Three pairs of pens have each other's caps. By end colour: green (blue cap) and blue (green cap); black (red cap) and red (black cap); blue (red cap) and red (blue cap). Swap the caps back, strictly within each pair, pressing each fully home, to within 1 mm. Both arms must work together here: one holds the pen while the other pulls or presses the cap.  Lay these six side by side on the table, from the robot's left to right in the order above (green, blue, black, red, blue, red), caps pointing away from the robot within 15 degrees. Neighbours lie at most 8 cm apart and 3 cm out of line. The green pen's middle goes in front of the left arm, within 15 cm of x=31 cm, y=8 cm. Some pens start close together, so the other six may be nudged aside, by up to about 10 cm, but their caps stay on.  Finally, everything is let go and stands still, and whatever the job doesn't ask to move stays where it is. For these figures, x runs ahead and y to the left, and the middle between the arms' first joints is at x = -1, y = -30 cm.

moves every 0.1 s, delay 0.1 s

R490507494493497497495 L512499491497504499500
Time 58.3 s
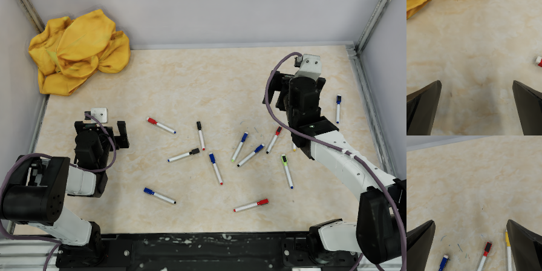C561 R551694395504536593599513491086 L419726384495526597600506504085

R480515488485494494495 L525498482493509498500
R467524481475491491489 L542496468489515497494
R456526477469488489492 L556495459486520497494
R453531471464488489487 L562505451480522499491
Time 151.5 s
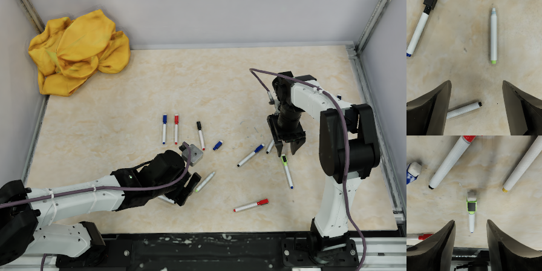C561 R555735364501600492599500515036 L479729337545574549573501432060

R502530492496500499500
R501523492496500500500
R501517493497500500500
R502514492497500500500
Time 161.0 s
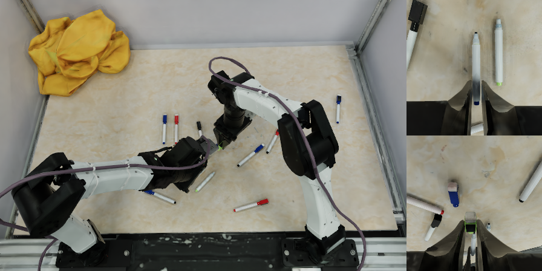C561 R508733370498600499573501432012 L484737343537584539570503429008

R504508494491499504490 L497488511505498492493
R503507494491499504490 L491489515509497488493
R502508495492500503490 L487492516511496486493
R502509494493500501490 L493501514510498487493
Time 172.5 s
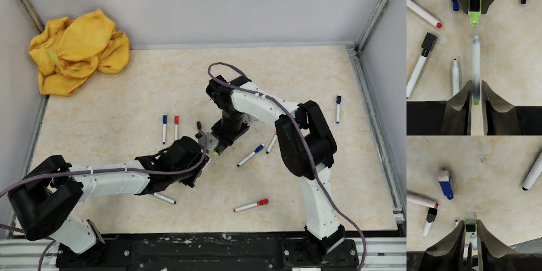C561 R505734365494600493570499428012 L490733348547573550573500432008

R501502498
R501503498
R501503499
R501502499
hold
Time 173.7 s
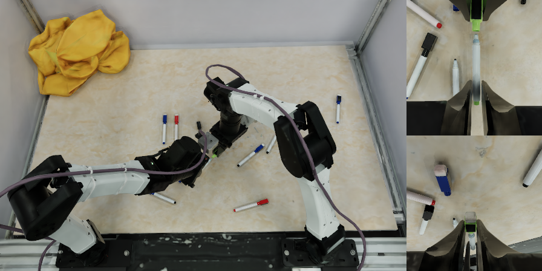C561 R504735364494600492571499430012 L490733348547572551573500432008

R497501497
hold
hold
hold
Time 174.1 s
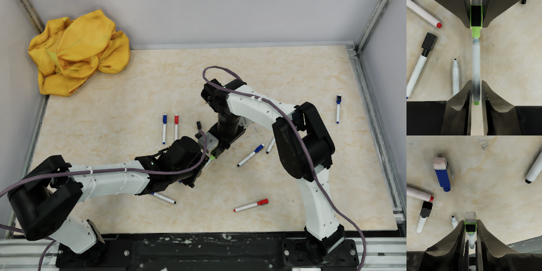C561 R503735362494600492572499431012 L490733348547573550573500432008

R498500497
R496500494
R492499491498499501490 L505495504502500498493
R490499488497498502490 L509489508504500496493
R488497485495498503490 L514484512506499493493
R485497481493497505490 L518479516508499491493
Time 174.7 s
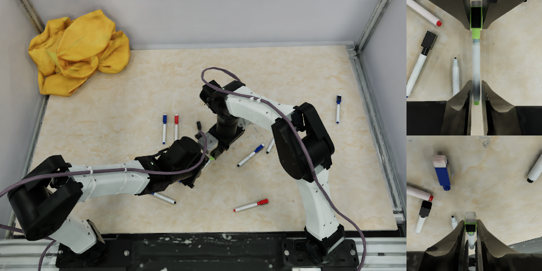C561 R502735362495600493573499432012 L490733348546573550573500432008

R483496478491497506490 L521474520511499488493
R480496474489496508490 L525469523513499485493
R483496476490497507490 L525470522513499486493
R483496477490497507490 L525469522512499486493
R484496478492497505490 L523471521510499489493
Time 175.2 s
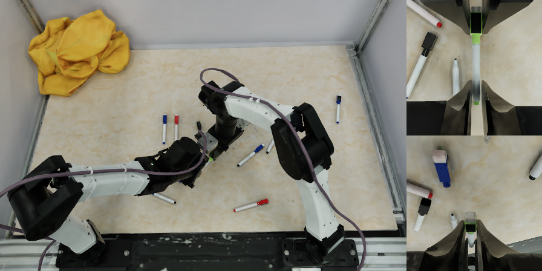C561 R501735361494600492573499432012 L490733348547572551573500432008

R485496479494497503490 L522472520507499491493
R485496479494497503490 L522472520507499491493
R485496479493497504490 L523472520508499491493
R486496479493498504490 L523471520508499490493
R486496479492498505490 L523471521508499490493
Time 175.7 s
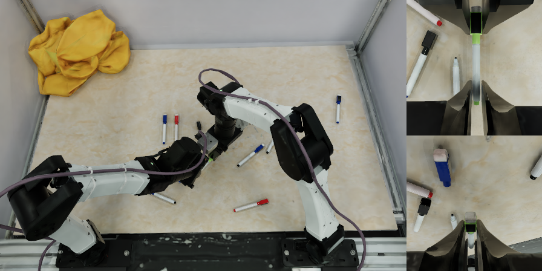C561 R501735361495600493574499433012 L490733348546573550573501432008

R486496480492498505490 L524471521508499490493
R486496480493498505490 L524471521508499490493
R486496480492498505490 L524471521508499489493
R487496480493498504490 L524472521509499489493
R487496481493498504490 L524472521509499489493
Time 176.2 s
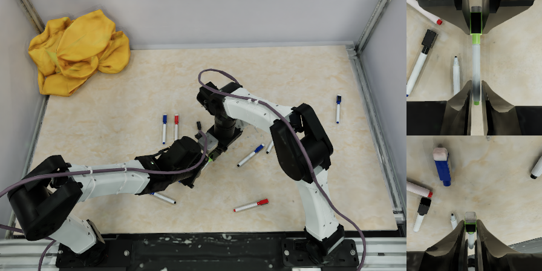C561 R501735361495600493574499433012 L489733348546574550573501432008

R487496481493498504490 L524472521509499489493
R493497488494499503490 L517480515507499492493
R498497496496500502490 L511489508505500495493
R502498501498501501490 L506494504502500497493
R506498506500502500490 L502500500500500500493
R506498506 L502499500
R505498505 L502499501
R505498505500502500523 L502499501
R505498505500502500523 L502499501
R505498505500502500521 L502499501
R506498506 L503499500
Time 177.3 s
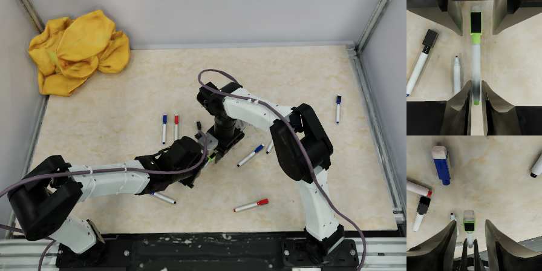C561 R501735360495600492574499433033 L489733348545574550573501432008

R506499506 L503499500
R505499506 L502499500
R504499505 L502499501
R508494509501500499510 L498499496
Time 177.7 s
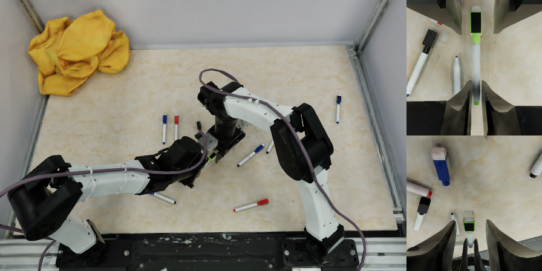C561 R501735361494600492573499432034 L489733348545574550573501432008

R510489513501500500510 L494499492
R515481519501500500507 L487500485
R517475524 L480501479
R509486524 L467500488499496501493
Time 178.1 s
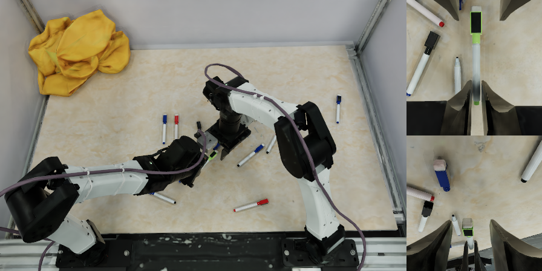C561 R505732364494600492571498430044 L489731348547572551573501432008

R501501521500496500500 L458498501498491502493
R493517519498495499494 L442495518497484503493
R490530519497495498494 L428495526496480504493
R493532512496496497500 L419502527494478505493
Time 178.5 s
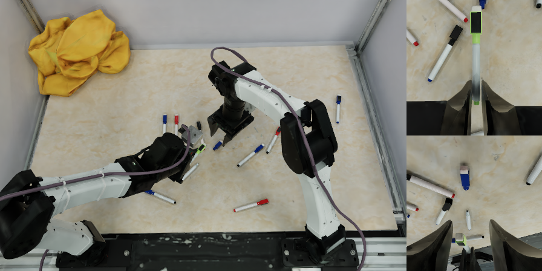C561 R505727372492600496571503430041 L479725352543568559581500441008

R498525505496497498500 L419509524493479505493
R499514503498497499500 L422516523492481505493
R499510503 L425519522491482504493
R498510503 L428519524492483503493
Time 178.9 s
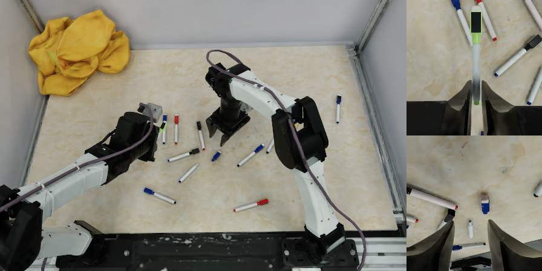C561 R504732374493600493572500431039 L454722366523569569595500468008

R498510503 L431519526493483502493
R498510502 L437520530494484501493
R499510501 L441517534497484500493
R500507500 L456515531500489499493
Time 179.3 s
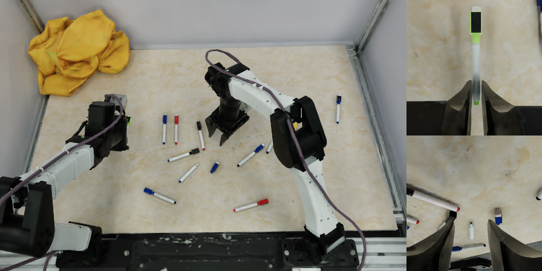C561 R504733375493600493573500432039 L432727374506574567599501490008

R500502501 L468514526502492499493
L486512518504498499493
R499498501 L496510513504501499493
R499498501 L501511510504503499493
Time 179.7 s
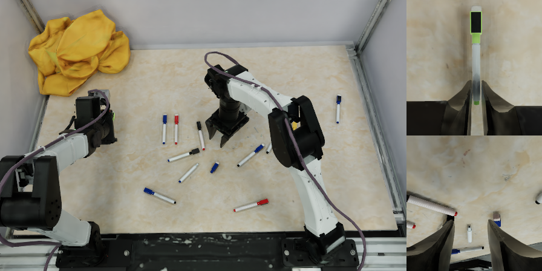C561 R504735374495599492574498433039 L418733382496574567600502505008

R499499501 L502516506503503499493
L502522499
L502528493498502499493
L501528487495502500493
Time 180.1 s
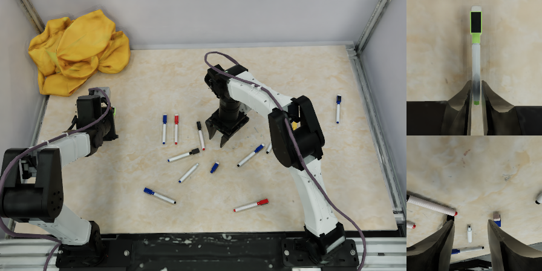C561 R504735374495599492574498433039 L418734386496570571600501504008

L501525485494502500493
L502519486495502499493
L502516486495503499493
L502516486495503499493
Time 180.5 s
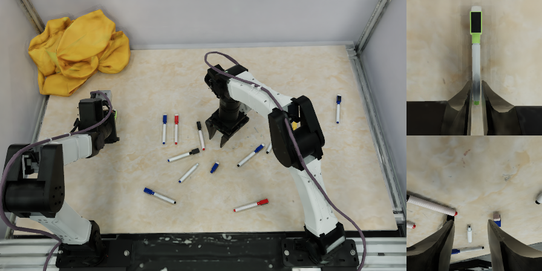C561 R504735374495599492574498433039 L418737386496571570600501504008

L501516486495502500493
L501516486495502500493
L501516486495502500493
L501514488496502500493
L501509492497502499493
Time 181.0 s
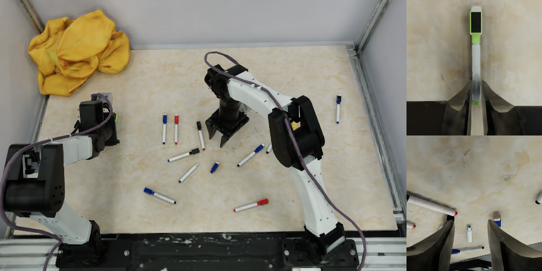C561 R504735374495599492574498433039 L419740384497573569600501503008

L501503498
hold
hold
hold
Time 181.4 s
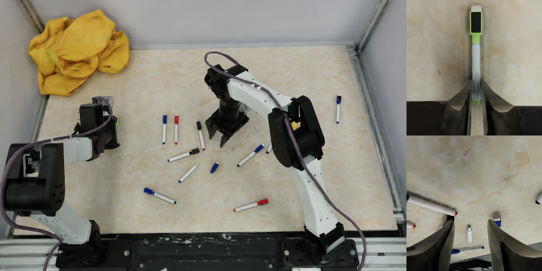C561 R504735374495599492574498433039 L419741382498574567600500502008

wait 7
L500499501500500500519
L500499501500500500519
L500499501500500500517
hold
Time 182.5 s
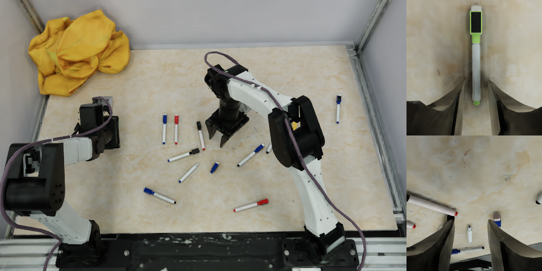C561 R504735374494600492574499433039 L419742382499574567600500502024

L500498501
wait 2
R499499481500496500500 L500489501
R497499462500491500500 L500480501
R496498447500487500500 L500471501
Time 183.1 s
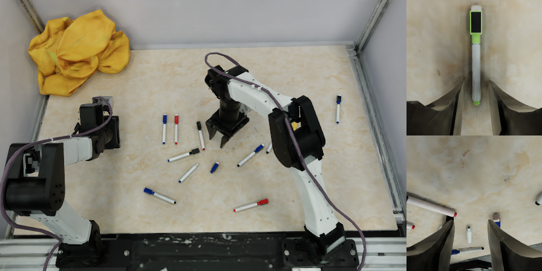C561 R504735374494600492574499433039 L419742382499574567600500502026

R488495443501484501500 L500464500
R487496464503487502500 L515466490501505500506
R492499484503491502500 L530474479500510500506
R496502500502496501500 L551481464498518501509
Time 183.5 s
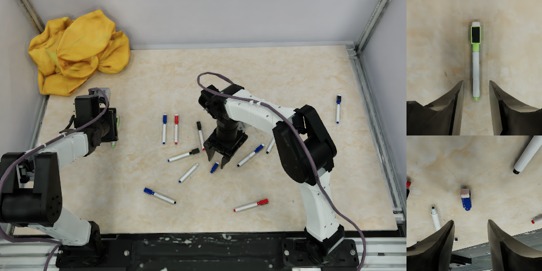C561 R503734355497599489582497442039 L420731384499572569600500501029

R500503503 L567486455497524501505
R501503502 L573497446495527501508
R501503501 L571507441494527502505
R501503501 L570515441494527503509
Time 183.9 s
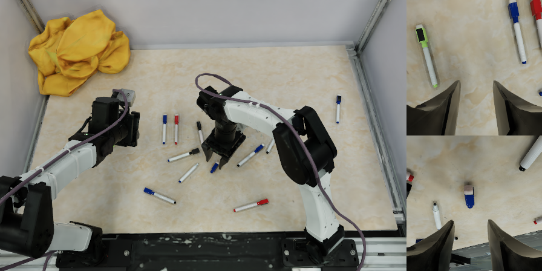C561 R502734355496599491583499444039 L441723375517570569597500476038

R501503501 L569517442494526503506
R501503501 L566519446496525503509
R501503501 L562521450497523503505
R501502501 L549526459498517502506
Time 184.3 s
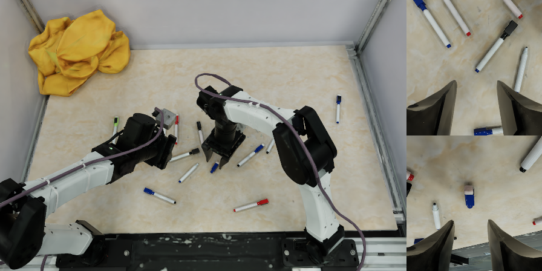C561 R502734355495599491583499445039 L467724359539572558583500444048

R501502501 L539529469499513502500
R501502501 L521526484500505500500
R501502501 L511521495502501499500
R501502501 L503519501503498498500
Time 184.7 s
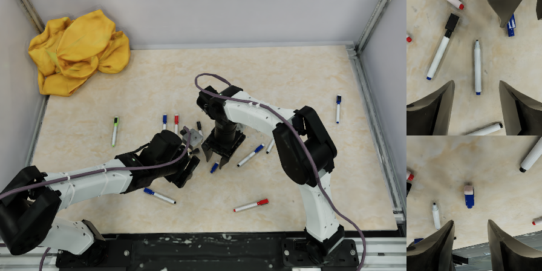C561 R502734355495599491584499445039 L480731349547574548572500431052

R501502501 L501520501503497498500
R500502501 L498522499502498499500
L497524497
L495521495500498501500
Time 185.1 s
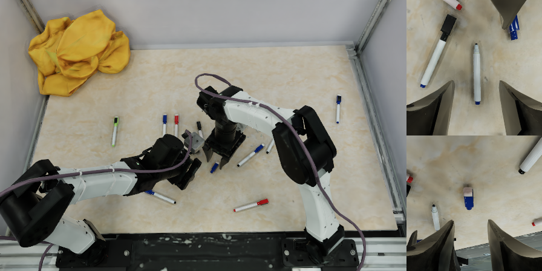C561 R503734355496599491583498445039 L481736350547573550572500431052

L494518494499498502500
R499498501 L494511494
R499498501 L494508495
L494508494
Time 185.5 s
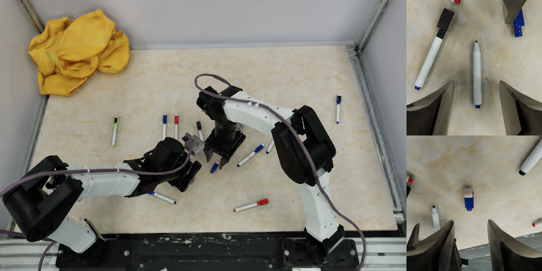C561 R502735356496599491583498445039 L480739350547573549572500431052

L494508494
L494508494
L494508494
L495507495
L497503498
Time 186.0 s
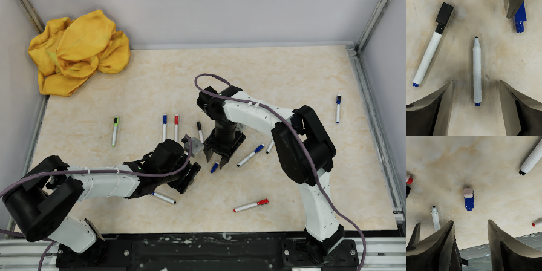C561 R502735356496599491583498445039 L480741349546574549573501431052

hold
hold
hold
hold
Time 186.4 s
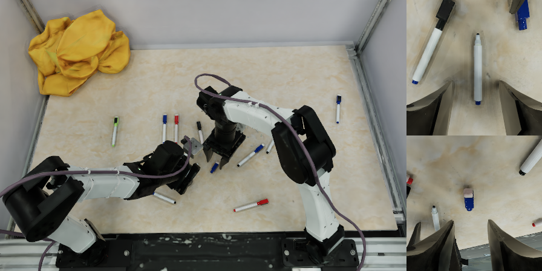C561 R502735356496599491583498445039 L479741349545574550574501432052

hold
R499506501500501501500
R498512501500503501500
R499520500500503500500
R500527498499504500500
R503530495498503499500
R503529494497503498500
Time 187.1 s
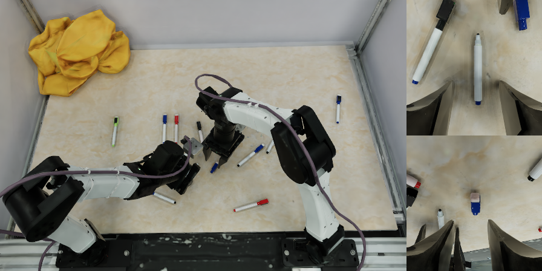C561 R501737357494600493583501444039 L479741349545574550574501432052

R503523495497502498500
R503517496497502499500
R504513495497502498500
R504512493497502498500
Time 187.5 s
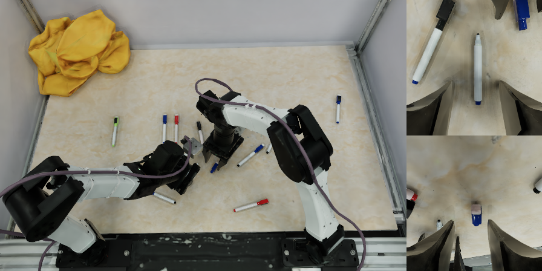C561 R501740357494600494583501444039 L479741349545574550574501432052

R505512493497502498500
R505512493497502498500
R505511493497501498500
R503508495
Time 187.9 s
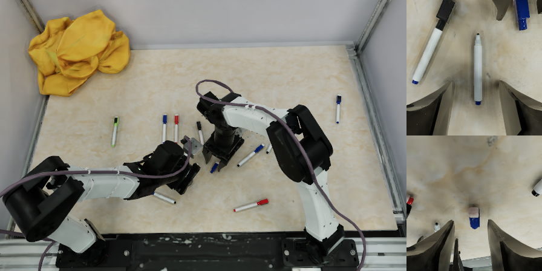C561 R502742356495600493582500443039 L479741349545574550574501432052

R501503498
hold
hold
hold
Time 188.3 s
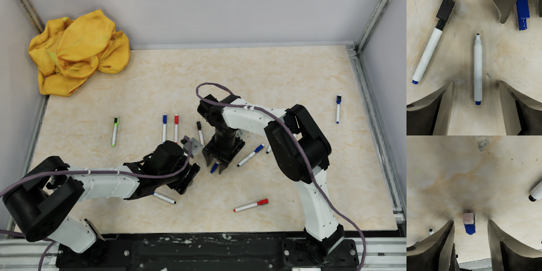C561 R502744356496600491582498442039 L479741349545574550574501432052

R499499500500500500462 L500500499500500499460
R499499500500500500462 L500500499500500499460
R500499500500500500476 L500500500500500499460
R500499500500500500490 L501499501500500499486
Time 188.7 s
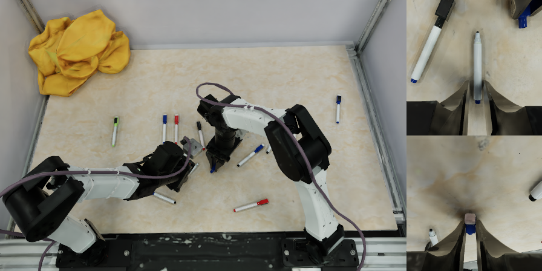C561 R502743356496600491582498442011 L479742348545574550574501432011

R500499500500500500490 L501499501500500500493
R500499500500500500490 L501499501500500500493
L501499501500500500493
R500490500 L501490501
R499481500 L501481501
R499471501 L501471501
R498462502 L503463503
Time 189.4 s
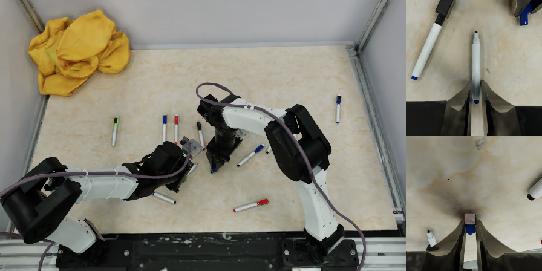C561 R502743355496599490582497442011 L478740347545575549574501432008

R502467509501503501490 L515470504501500499493
R506473515502506501490 L524483503501500499493
R512480523502510501490 L531496500
R516484530502512501490 L533502501500499501493
